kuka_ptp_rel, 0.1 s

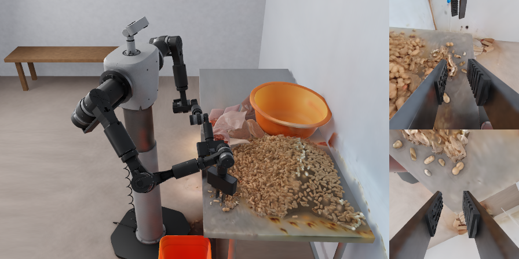R joints -42 68 55 -77 42 108 -43, 576 -313 117, 0 0 -100, 94 -35 0, 26. L joints -101 -99 154 -94 -1 50 -5, 484 -122 116, 40 -74 -55, -88 -47 0, 26. Camera 865 -1475 1314, -28 78 -56, 94 34 0

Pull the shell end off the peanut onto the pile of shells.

R: GRIP(26.1)
L: PTP_REL {A1 0.76, A2 -0.37, A3 -0.45, A4 -1.21, A5 0.26, A6 1.87, A7 1.13}
L: GRIP(25.5)
